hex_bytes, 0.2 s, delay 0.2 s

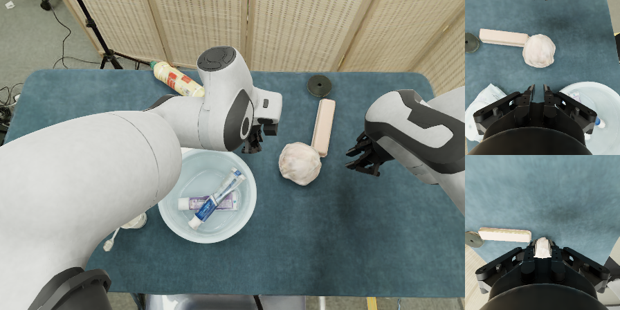R 319 718 275, -30 95 6, -19 0 -98, 27. L 68 713 320, 29 96 -5, -18 0 -98, 21. Camera 851, 0 93 37, 100 0 0

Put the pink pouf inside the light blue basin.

800800800800800800AF48027FF805800800800C12
